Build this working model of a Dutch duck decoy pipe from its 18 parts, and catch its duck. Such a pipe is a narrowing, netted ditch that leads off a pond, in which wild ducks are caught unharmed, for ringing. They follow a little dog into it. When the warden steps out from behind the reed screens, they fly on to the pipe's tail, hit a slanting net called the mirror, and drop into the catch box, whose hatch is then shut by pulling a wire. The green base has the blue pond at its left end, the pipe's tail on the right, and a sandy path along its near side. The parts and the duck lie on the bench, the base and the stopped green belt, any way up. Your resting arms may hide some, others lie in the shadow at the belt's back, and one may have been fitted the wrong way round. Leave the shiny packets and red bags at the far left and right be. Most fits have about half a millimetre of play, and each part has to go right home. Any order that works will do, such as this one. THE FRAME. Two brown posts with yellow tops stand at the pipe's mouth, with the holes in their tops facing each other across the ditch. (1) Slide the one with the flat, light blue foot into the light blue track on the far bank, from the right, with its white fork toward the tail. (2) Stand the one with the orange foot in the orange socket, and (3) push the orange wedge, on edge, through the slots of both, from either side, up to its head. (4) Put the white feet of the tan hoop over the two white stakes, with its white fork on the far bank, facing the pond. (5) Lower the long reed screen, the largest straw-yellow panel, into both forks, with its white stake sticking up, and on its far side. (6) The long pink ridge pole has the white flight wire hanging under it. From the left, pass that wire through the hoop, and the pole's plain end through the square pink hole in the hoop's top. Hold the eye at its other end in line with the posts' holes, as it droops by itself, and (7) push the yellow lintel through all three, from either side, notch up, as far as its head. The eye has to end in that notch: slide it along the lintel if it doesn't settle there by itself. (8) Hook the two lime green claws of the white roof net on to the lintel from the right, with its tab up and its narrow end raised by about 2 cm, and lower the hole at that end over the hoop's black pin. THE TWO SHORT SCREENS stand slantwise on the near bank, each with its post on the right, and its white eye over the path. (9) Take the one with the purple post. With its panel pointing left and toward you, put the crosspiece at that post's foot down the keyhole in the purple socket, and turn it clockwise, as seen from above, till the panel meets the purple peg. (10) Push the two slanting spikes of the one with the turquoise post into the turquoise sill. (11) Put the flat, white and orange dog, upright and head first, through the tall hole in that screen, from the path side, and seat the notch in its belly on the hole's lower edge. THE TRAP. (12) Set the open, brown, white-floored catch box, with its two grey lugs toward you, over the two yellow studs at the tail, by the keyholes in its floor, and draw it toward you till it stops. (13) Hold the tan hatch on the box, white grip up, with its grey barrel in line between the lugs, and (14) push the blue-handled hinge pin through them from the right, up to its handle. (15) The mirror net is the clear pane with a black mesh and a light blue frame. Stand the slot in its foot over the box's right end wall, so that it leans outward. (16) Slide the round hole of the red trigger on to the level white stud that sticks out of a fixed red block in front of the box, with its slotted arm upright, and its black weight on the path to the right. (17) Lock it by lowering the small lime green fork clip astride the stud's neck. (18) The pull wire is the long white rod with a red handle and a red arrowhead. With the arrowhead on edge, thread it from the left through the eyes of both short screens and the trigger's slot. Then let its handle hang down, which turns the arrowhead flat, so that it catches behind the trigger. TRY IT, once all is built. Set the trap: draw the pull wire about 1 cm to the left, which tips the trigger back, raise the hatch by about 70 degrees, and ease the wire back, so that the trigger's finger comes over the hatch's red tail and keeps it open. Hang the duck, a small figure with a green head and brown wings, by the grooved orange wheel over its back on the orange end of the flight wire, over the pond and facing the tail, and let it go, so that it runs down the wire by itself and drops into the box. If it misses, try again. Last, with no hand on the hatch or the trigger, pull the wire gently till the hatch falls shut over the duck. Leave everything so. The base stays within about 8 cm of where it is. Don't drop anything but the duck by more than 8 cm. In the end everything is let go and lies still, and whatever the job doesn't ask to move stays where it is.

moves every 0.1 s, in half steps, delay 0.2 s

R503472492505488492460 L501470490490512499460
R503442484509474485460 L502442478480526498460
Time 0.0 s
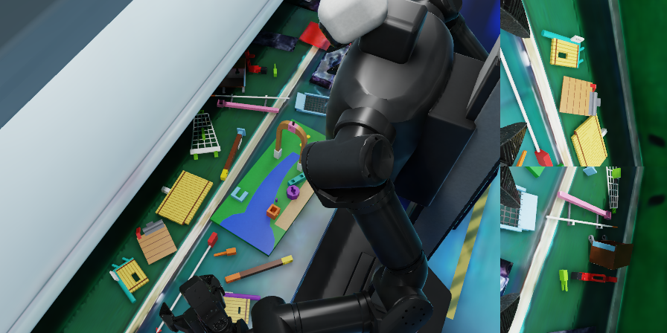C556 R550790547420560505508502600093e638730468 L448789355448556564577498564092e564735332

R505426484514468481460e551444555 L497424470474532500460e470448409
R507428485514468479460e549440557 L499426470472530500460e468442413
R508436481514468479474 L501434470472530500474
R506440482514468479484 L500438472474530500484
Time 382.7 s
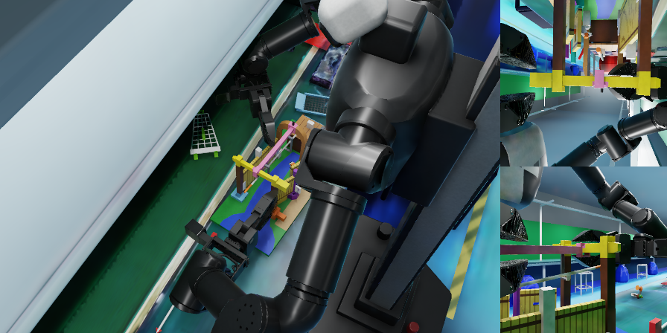C556 R507773452523500403501600501020e548718518 L508771410556500583500400500027e503714311

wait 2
R497498530505508507500 L478504496497490508500
R497496560511518513500 L457506492495482514500
R494492568511520515500 L457506490493482513500
R493496560511522515500 L450508498492482517500
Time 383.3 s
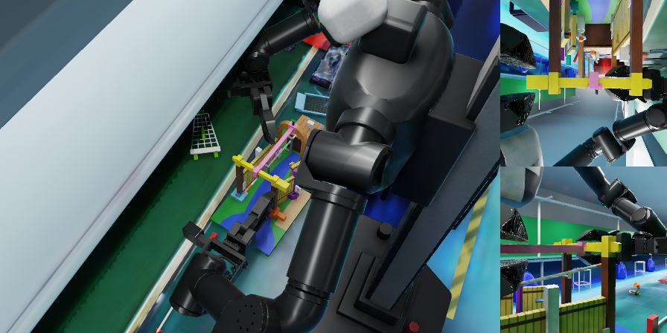C556 R507773456519504402498600504020e551717521 L505772410551503586504400501027e504712310

R489502559513526517500 L437508505490480521500
R492502545509518511500 L453502504493486515500
R491504533509516509540 L457502510493488515500
R485512531513520513540 L444508521488486519500
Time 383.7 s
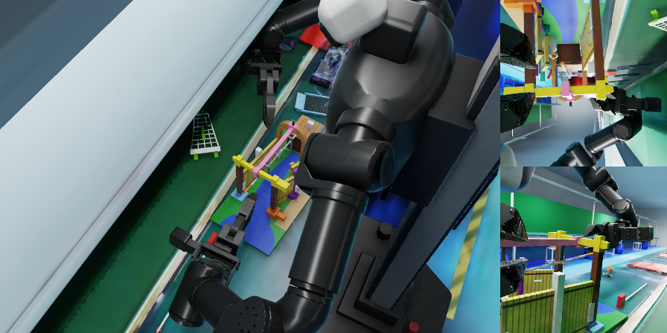C556 R505773468502514401489598514020e563713531 L493774410538514591516402508027e504706307

R491512535513520511540 L448504520490488517500
R492512525511518509540 L452504526490492517500e506512503
R490516523513520509534 L447510535488492521500e505524508
R492516521513520507523 L446502539492492521500
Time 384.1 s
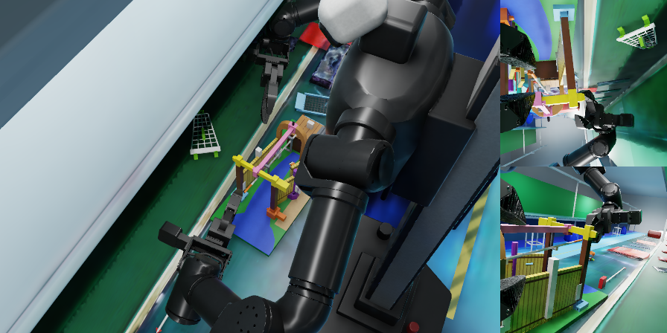C556 R503776475488523403484596525064e573712535 L483776413528525593527405517027e503704306

R496516520513518507511 L452506544490494521500
R496518518515520507500 L453514550488496521500
R498520518513520507500 L459510551490498519500
R505520516513518507500 L463512555490500521500
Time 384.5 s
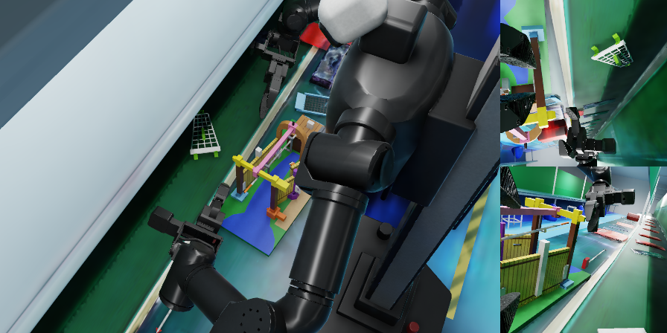C556 R501780479473532409482591537092e582710537 L472779421518537591539412528027e503709308

R509522515518518506500 L467518559488502523500
R509520513516518503500 L473514560490502519500
R515516513516518503500e556486499 L476516562492504519500
R521518518520518504500e560480499 L476522566490504523500
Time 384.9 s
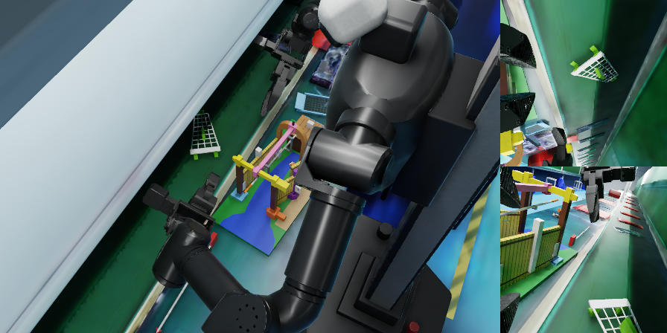C556 R501784483459541418484585550092e593707538 L464783431511548587552423536027e501717315

R521516516518516504500 L483520561490504521500
R529516517518516504500 L489520561490508519500
R536516521520518502500 L488524565490510523500
R537516517516514499500 L491520559492508519500
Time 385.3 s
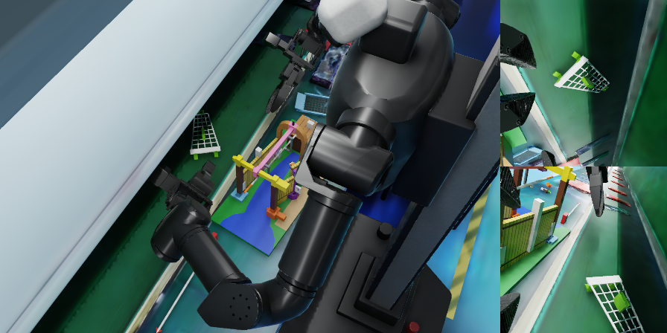C556 R503788487448550431489576563092e603703538 L459788442505556583565435540027e498724324

R545514518518514500500 L497520558492510519500e489530555
R556516529526518500500 L494526564490512525500
R552516521518512498500 L501516554492510517500
R555514517516510497500 L504514547495510516500
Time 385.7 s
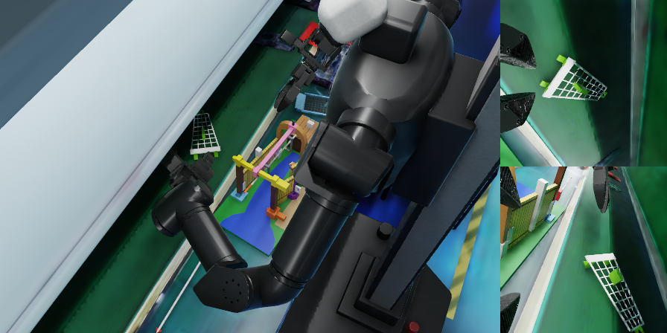C556 R509790494439558447496565576092e611694539 L456793454500562578577450540027e495730334

R555512533524512500500 L498520548492512521500
R560514525520510498500 L504516549494512520500
R560512525518510498500 L506512545494512518500
R563512532522510498500 L502512540492512519500
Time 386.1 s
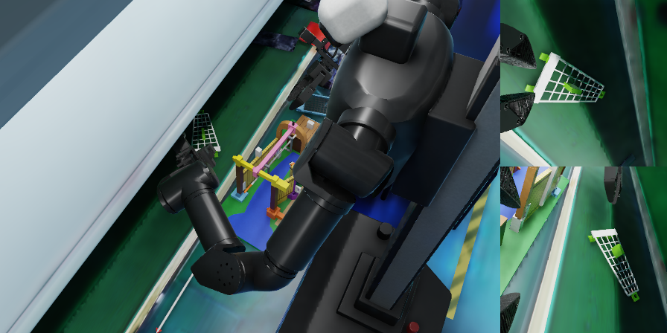C556 R519793500434565462503553585092e616684539 L455796463497566575586464536027e492733343

R565514532522510498500 L504510543494514520500
R565516532522508498500 L505508539496514520500
R567516534522508498500 L505506535496514520500
R567516536522508496500 L505504535496514520500
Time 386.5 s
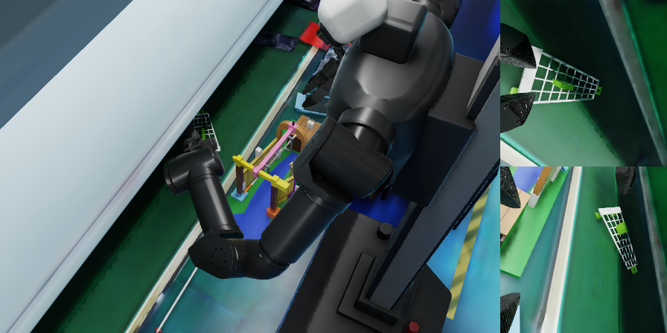C556 R530794508432570478510538592092e618677539 L455799471493568573593478529027e489733350

R565522536524506496500 L503500534496516520500
R561524537524506498500 L505498531496516520500
R556524531520506498500 L504496526496514518500
R539518517514504497500 L504498518497510510500
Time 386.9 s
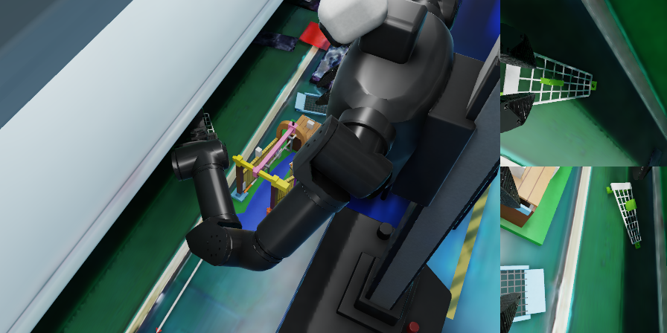C556 R542797516431572495515521597092e619674538 L455799477490569571598493520027e487733355

R529516515512502499500 L503498510
R523516516512500499500 Le506506503
R525518514512500499500 Le508508501
R519514512510502499500
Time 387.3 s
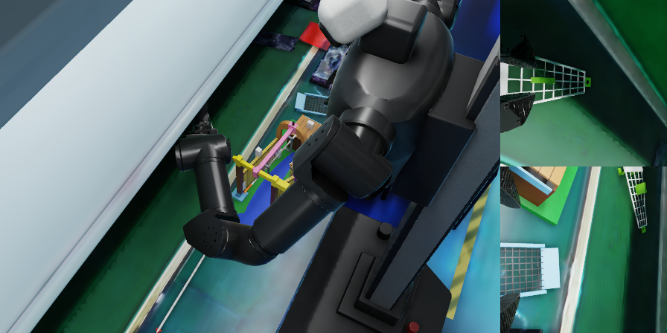C556 R549800520431573505518510598092e620677538 L455799480490570571599500514027e485732358

R517512508506502499500
R511508507506500501500
R511508507
R512508505504500498500
